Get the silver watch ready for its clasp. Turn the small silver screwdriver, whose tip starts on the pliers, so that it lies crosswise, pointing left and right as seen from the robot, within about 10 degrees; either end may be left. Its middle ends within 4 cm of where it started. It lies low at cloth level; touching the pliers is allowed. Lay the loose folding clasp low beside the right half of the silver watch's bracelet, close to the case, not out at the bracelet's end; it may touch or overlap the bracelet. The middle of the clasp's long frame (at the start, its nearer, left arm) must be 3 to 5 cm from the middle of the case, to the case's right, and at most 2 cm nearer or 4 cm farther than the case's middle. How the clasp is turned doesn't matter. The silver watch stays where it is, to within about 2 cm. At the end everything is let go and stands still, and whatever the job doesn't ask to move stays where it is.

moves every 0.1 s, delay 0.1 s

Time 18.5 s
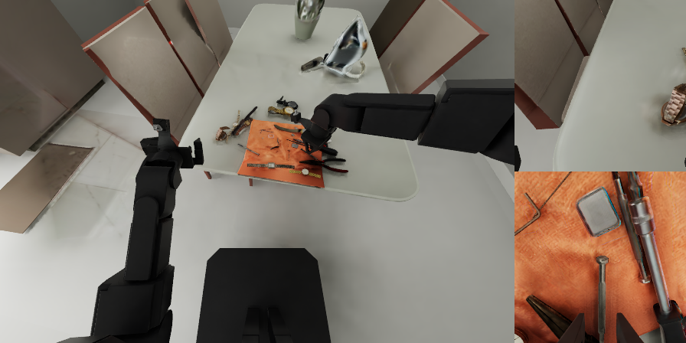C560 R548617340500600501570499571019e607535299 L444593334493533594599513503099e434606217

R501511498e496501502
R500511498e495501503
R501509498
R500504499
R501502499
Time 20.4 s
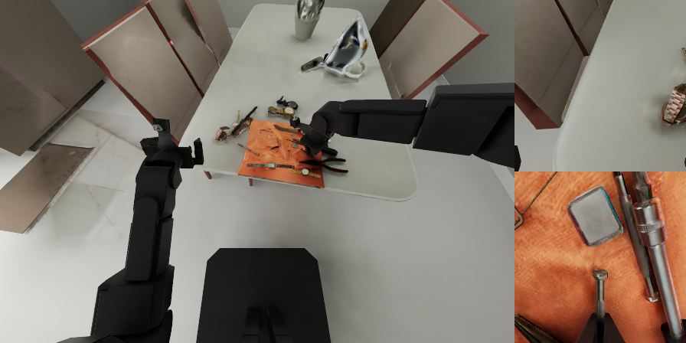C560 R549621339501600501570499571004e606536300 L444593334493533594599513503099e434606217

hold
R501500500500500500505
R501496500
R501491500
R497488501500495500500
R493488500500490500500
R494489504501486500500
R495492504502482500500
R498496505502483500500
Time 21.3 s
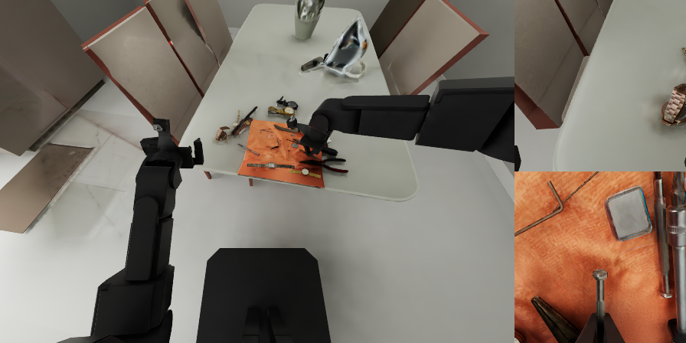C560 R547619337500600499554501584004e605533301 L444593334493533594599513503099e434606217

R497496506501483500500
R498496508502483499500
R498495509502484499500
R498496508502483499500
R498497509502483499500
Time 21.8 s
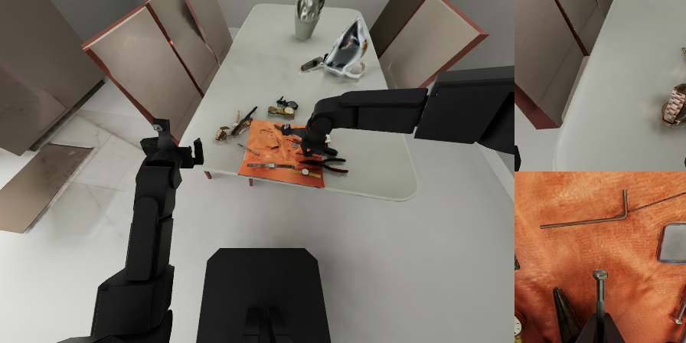C560 R545619337500600499523501597004e603531303 L444593334493533594599513503099e434606217

R497496508501484499500
R497496509502484499500
R498496509502491499500e496499502
R500496507e500502500
R500497506
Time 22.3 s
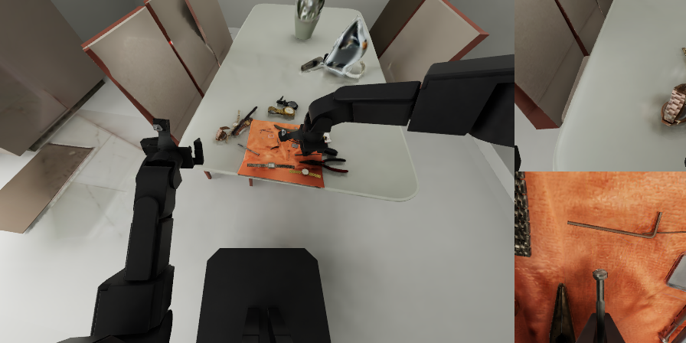C560 R544619337502600499502501600004e600529305 L444593334493533594599513503099e434606217

R500499504
R501500503
R501499504
R500499503
hold
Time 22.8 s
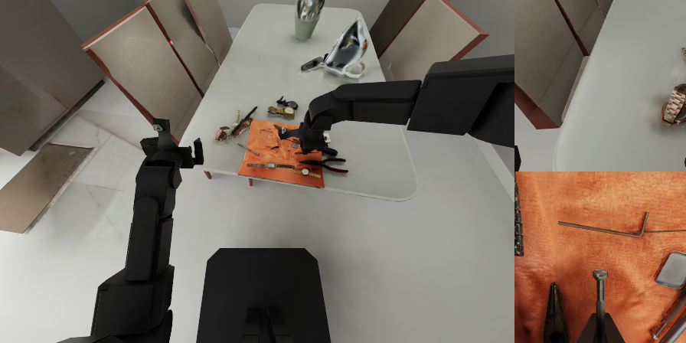C560 R544618338502600500502500600004e600529305 L444593334493533594599513503099e434606217

hold
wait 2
R500503500
R500506499
R499509498
R498507498
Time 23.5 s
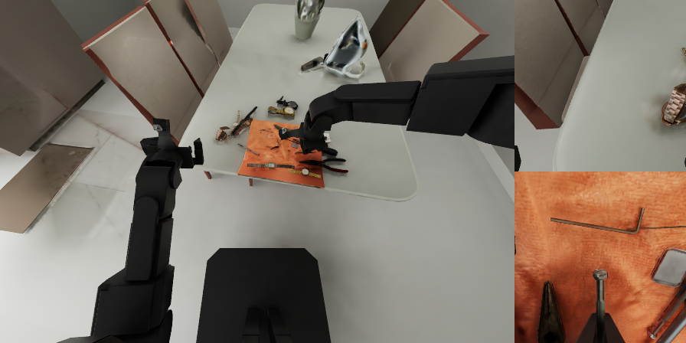C560 R544619339502600500502499600004e600530305 L444593334493533594599513503099e434606217

R498506499
R499506500
R500505499
R500504498
R499502499
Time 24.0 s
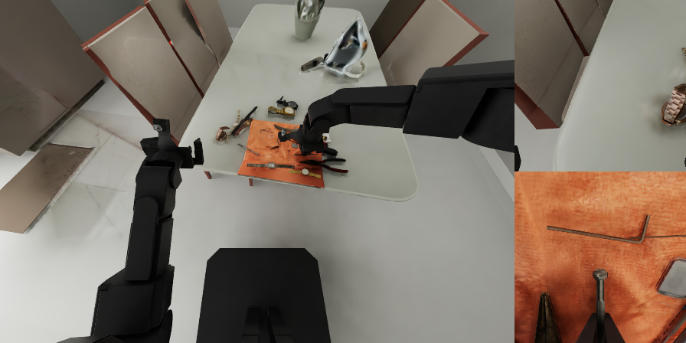C560 R544621339502600500502499600004e599531305 L444593334493533594599513503099e434606217

R499502499
R499502499
R499502498
R499501499
R500501499
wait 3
R500500500500500501514
R500500500500500501514
R501500500500500500510
hold
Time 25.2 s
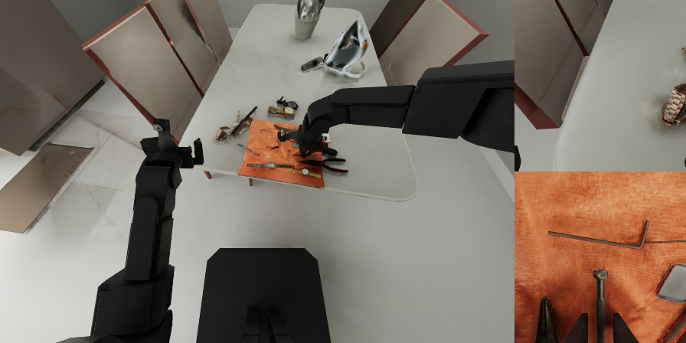C560 R543621339501600500502500600016e599531305 L444593334493533594599513503099e434606217

hold
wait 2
R501494501
R501489502
R494480503500498500500
R489474503500496500500
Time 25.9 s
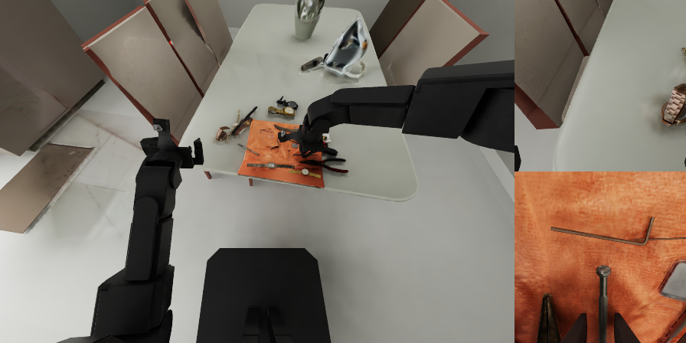C560 R544620338503600499501501600017e597530306 L444593334493533594599513503099e434606218

R474479508502490502500
R462491509501486502500
R467497508501490501500
R474499512501492500500
R480501512501491500500
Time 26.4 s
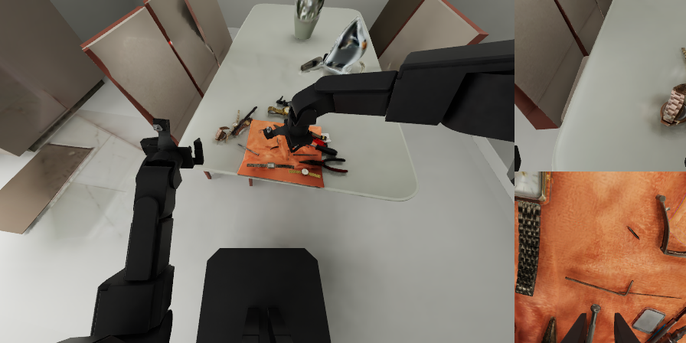C560 R531615340501600499482501598017e588528310 L444593334493533594599513503099e434606218

R477500515502492500500e474505508
R482498508501495500500
R486498508501498501500
R488502505500496501500
R486501505500495500500
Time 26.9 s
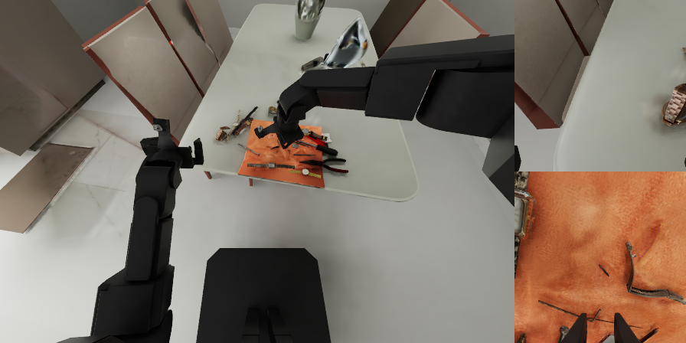C560 R524615344501600501471499596017e580529312 L444593334493533594599513503099e434606217

R486500504500496500500
R489500504500497500500
R493500505500498500500
R492500505501498500500
R491499505501498500500
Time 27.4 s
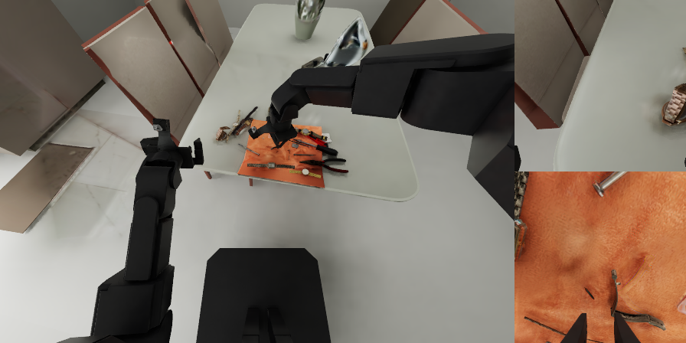C560 R520616345501600501465500594017e575529313 L444593334493533594599513503099e434606217

R491499503500498501500
R495499503
R498499503
R499499502
R499499502
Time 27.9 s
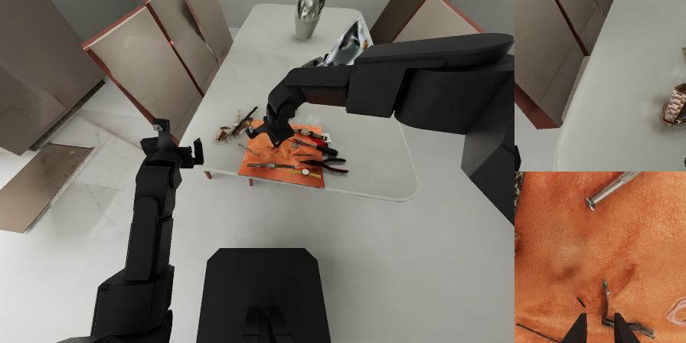C560 R518616346501600501463500593017e573529314 L444593334493533594599513503099e434606217

R498499501
R498499501
R498499501
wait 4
R500504502
R501508503500501499500
R502509503
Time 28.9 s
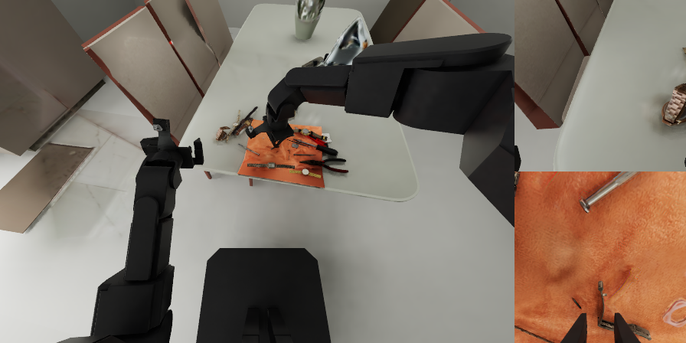C560 R517616347501600502464499593017e572529314 L444593334493533594599513503099e434606217

R501508499
R501508498
R501509498
R500509498
R500509498
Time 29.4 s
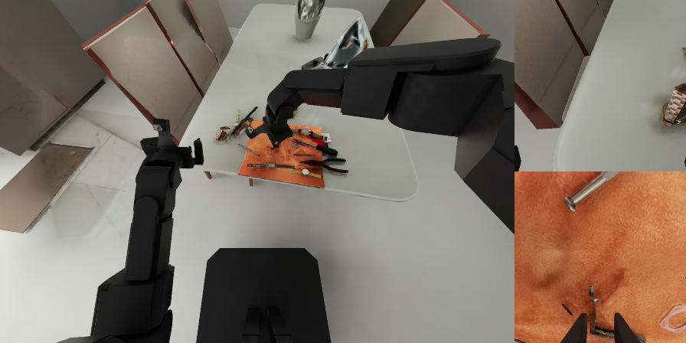C560 R517619348501600502464499593017e570530314 L444593334493533594599513503099e434606217

R500508498
R501505498
R501504498
R501503499
R501503499
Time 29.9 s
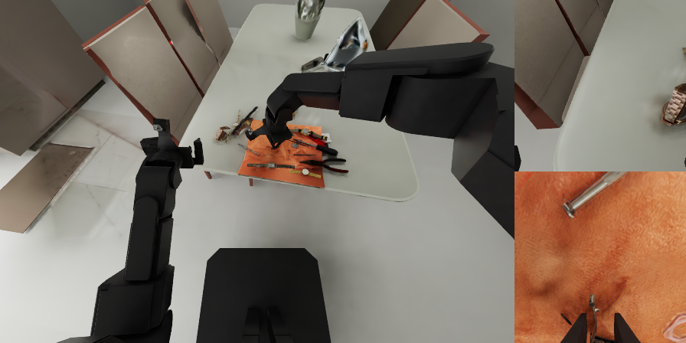C560 R517620348501600501465499593017e570532314 L444593334493533594599513503099e434606217

R500503498
R500503498
R500502498
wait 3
R500500499500500500495
R500500499500500500495
R500501499500500500492
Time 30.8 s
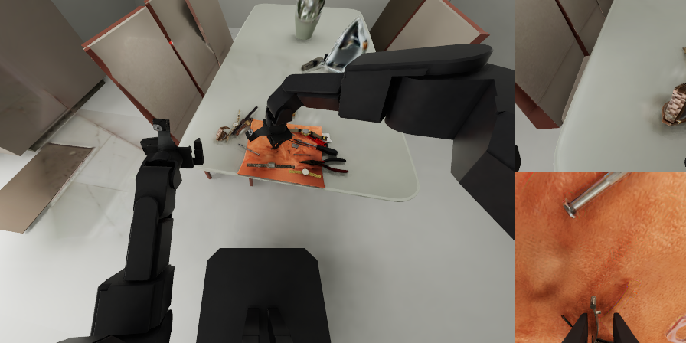C560 R517621347501600501465499593014e570532314 L444593334493533594599513503099e434606217

R500500500500500500494
R500500499500500500495
hold
hold
hold
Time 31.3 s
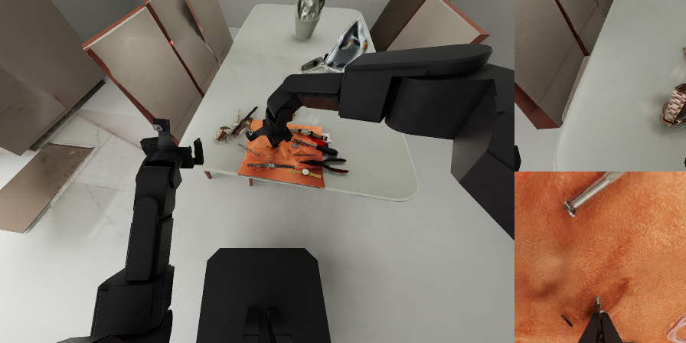C560 R517621348501600501465499594002e570532314 L444593334493533594599513503099e434606217

hold
R500496500
R500492500
R500484496
R502480492
R506485486501497501500
R507493482501496501500
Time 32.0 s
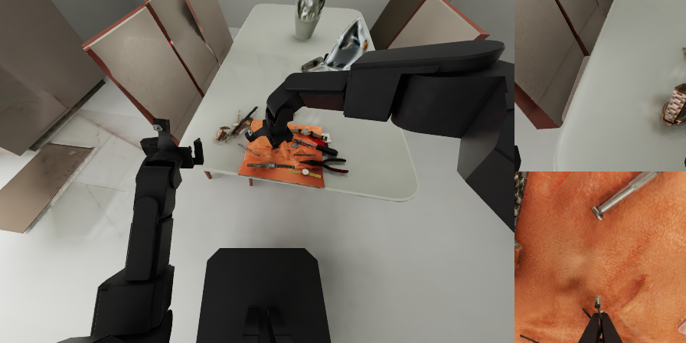C560 R518617344502600501464500593002e573530313 L444593334493533594599513503099e434606217

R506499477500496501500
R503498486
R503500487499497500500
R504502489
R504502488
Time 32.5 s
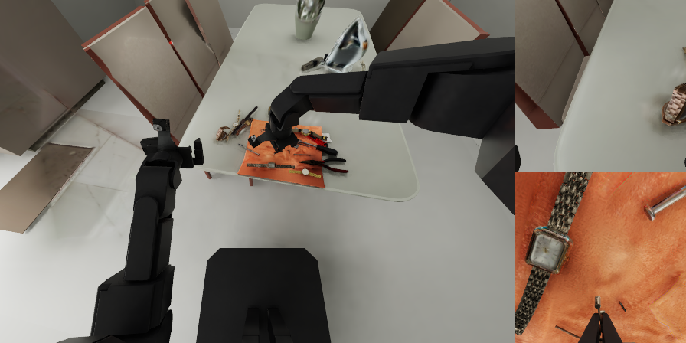C560 R519616337501600501460499592002e580530312 L444593334493533594599513503099e434606217

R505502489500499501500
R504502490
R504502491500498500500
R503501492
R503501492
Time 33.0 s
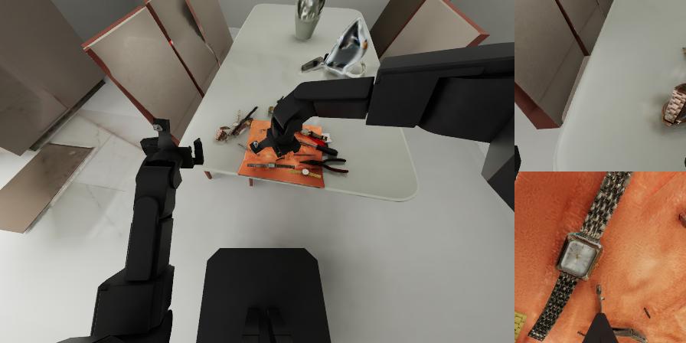C560 R520617333500600501459499591000e583530311 L444593334493533594599513503099e434606217

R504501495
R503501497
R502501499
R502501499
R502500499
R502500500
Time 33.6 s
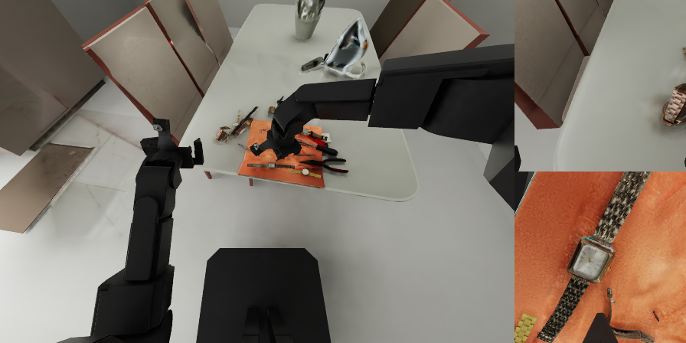C560 R521617331500600501458499591000e584531311 L444593334493533594599513503099e434606217

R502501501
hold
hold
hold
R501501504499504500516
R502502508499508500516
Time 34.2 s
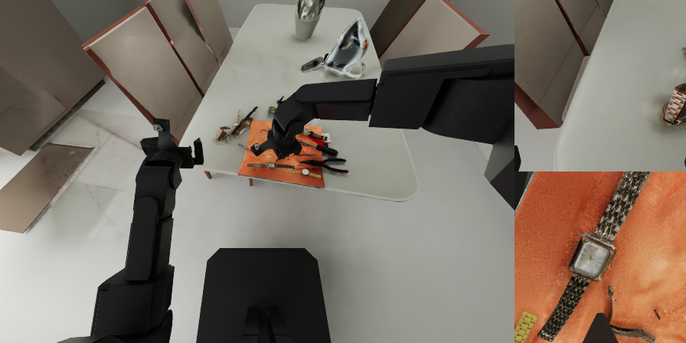C560 R521617332500600502459499591003e584531311 L444593334493533594599513503099e434606217

R501502507499506500510
R501505505
R499507503
R499506502
R500506503
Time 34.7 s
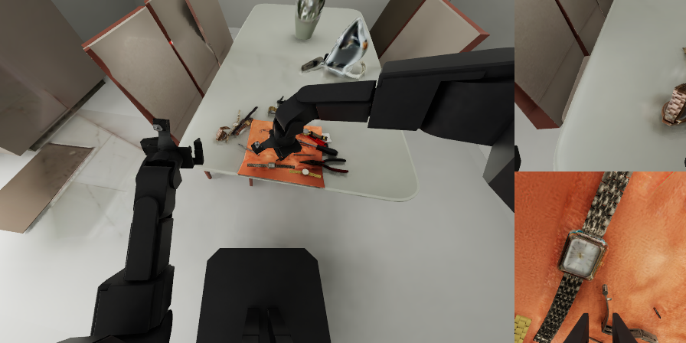C560 R522618333500600500464500593014e584532311 L444593334493533594599513503099e434606217

R499506503
R499506502
R499505502
R498505503
R498503503
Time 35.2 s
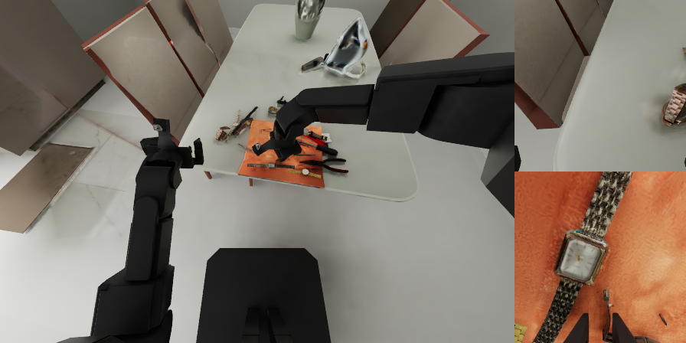C560 R523620333500600501465499594014e584533311 L444593334493533594599513503099e434606217

R497503501
R496501501
R496501501
R496501501
R497501501
R498501501
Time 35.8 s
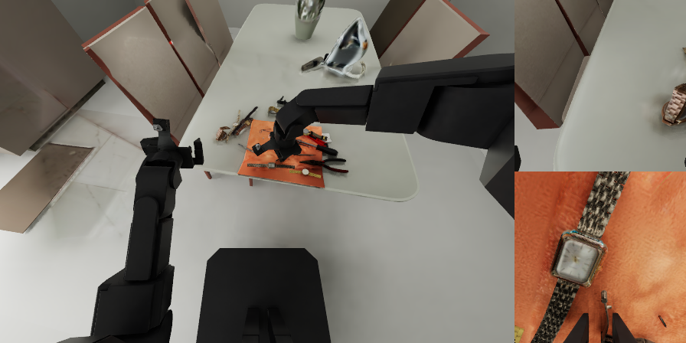C560 R522621333500600500465500594014e583533311 L444593334493533594599513503099e434606217

hold
hold
hold
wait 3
R499501501
R499501502
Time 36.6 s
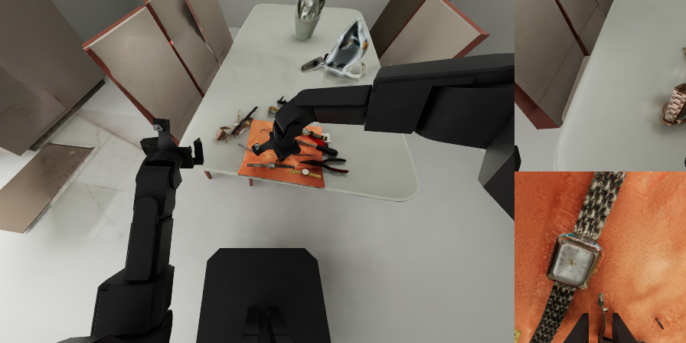C560 R522621334500600501465500594014e583533311 L444593334493533594599513503099e434606217

R499501502501500500495
R500500501501500500495
R500500499500500500493
R500500499500500500495
R500500499499500500495
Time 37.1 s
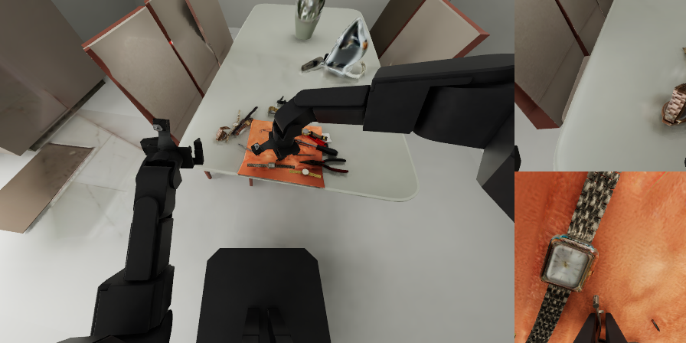C560 R522621334500600501465499594004e582534311 L444593334493533594599513503099e434606217

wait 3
R500500500500500500505
R500497500
R500494500
R501492498
R503493496
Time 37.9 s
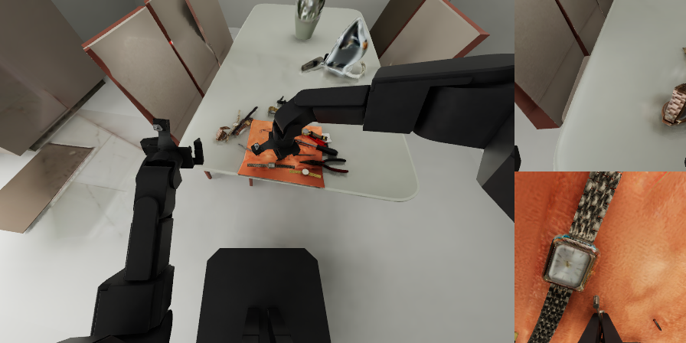C560 R522621334501600500465500594002e583534311 L444593334493533594599513503099e434606217

R503496494
R505499495
R505501498
R502502498
R502501500
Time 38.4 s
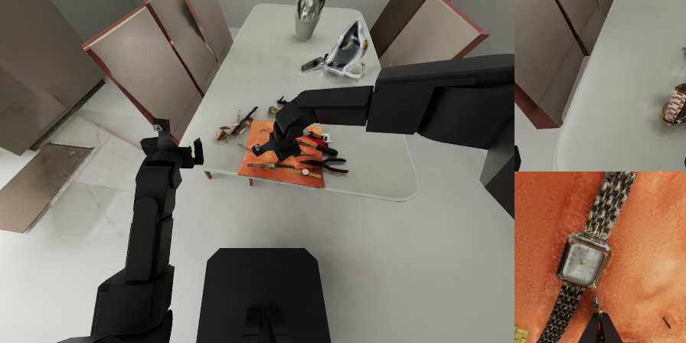C560 R522621332501600500465500594002e584533311 L444593334493533594599513503099e434606217

R502501500
R503501500
R502501499
R502501499
R502501499
R502501500
R502501499
R502501499
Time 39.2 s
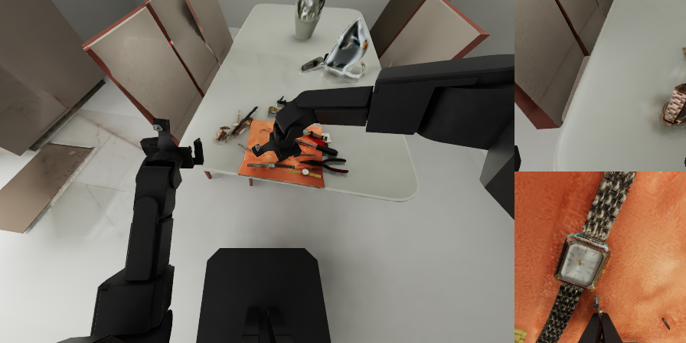C560 R522621333501600501465499594002e584534311 L444593334493533594599513503099e434606217

R502500499
hold
hold
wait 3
R500500501500500500514
R500500501500500500512
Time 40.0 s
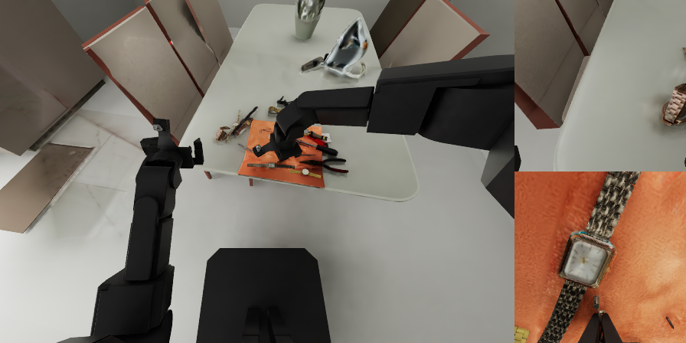C560 R523621332501600501465500594006e584534310 L444593334493533594599513503099e434606217

R500500501500500500508
hold
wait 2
R501494503501500500505
R501488504501500500505
R501478500
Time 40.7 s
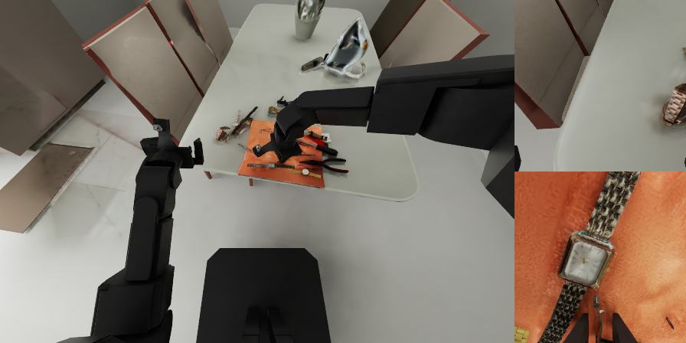C560 R523621332501600501465499594016e586532310 L444593334493533594599513503099e434606217

R500467499
R504461498500506504505
R508461495499512506505
R514461495500514507507
R513460495500514508505
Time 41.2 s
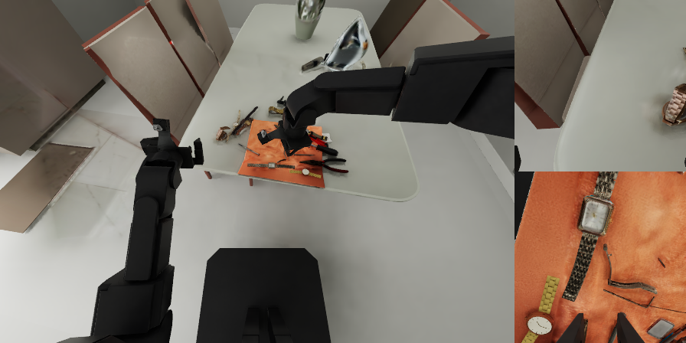C560 R528607331498600499478500598021e594525308 L444593334493533594599513503099e434606217

R512459493499513508507
R512459494500514508505
R505474496501507505500e520494488
R500488496
R494497497
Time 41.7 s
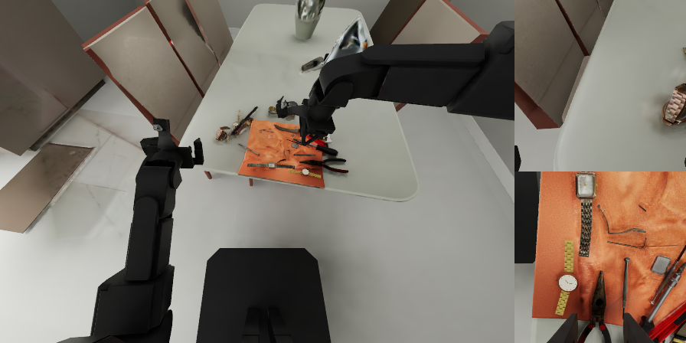C560 R535591330488599501501499600028e608519300 L444593334493533594599513503099e434606217

R495498497
R495498498
R495498498
R496499498
R496500498
R498500499
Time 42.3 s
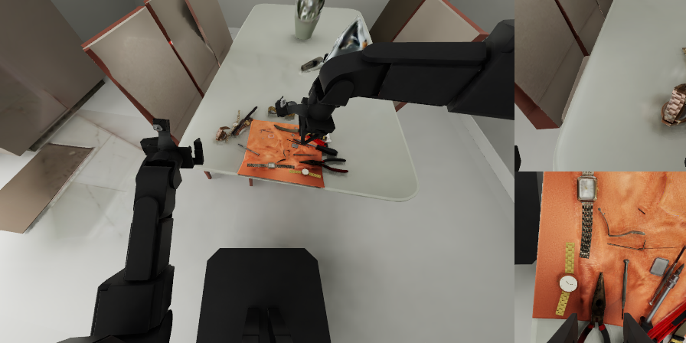C560 R534591330487599502500498600028e608519300 L444593334493533594599513503099e434606217

hold
hold
hold
hold
hold
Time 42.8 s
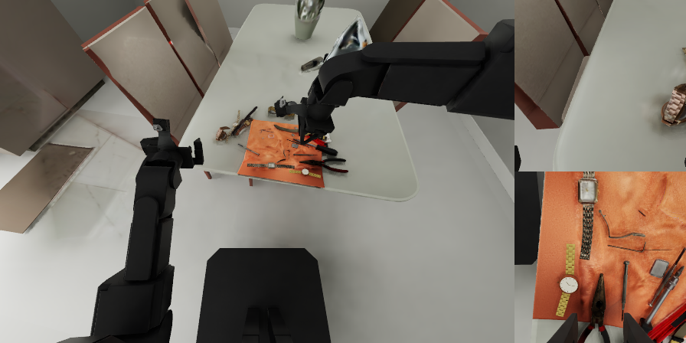C560 R534590330487599502499498600028e608519301 L444593334493533594599513503099e434606217

hold
hold
hold
hold
hold
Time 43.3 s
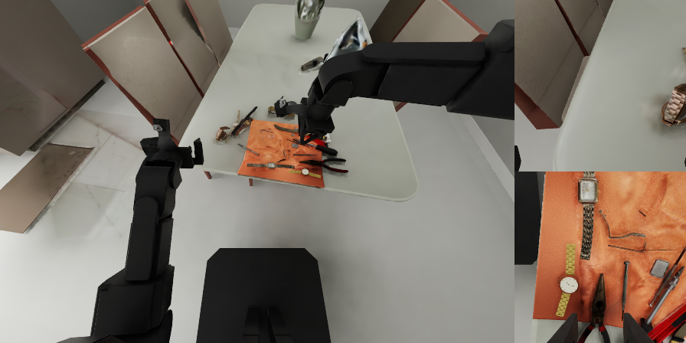C560 R534591330487599501499498600028e608519301 L444593334493533594599513503099e434606217

hold
hold
hold
hold
hold
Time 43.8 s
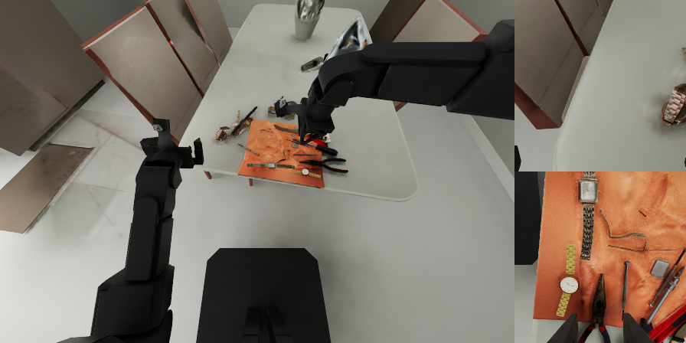C560 R534591330487599501499499600028e608519301 L444593334493533594599513503099e434606217

done
